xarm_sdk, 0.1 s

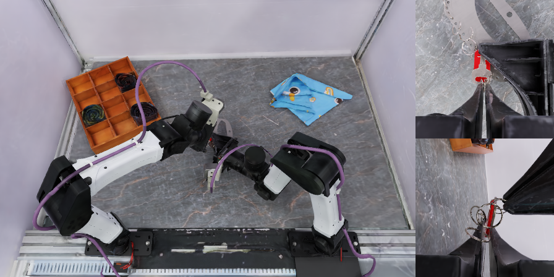R 315 22 97, 55 83 -6, 27 -11 96, 8. L 286 46 141, 58 -34 -74, -53 -85 -2, 2. Camera -164 2 955, 49 4 -87, 1 -100 -4
right.set_servo_cartesian([315.2, 22.3, 97.3, 93.5, -16.4, 145.5])
right.set_gripper_position(75)
left.set_servo_cartesian([286.0, 46.4, 140.5, -178.4, -42.0, -32.9])
left.set_gripper_position(17)

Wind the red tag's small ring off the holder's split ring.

right.set_servo_cartesian([314.2, 24.4, 101.9, 92.1, -16.1, 146.4])
right.set_gripper_position(0)
left.set_servo_cartesian([280.0, 51.3, 133.5, -179.6, -28.4, -32.1])
left.set_gripper_position(0)
